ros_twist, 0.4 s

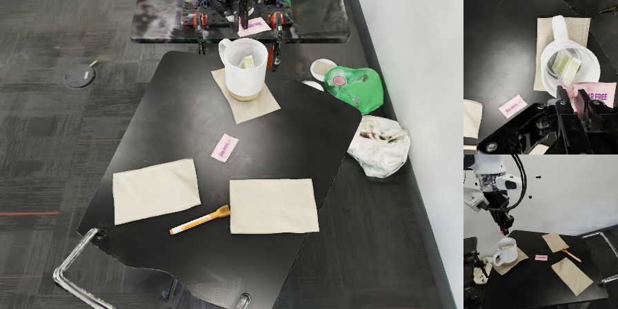R 382 -14 195, 0 1 -100, -44 90 0, 14. Camera 831 -27 557, -46 0 -89, 1 100 -1

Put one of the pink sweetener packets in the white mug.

twist: {linear: {x: -0.010, y: 0.025, z: -0.144}, angular: {x: 0.00, y: 0.00, z: 0.00}}
gripper: {position: 0.000}
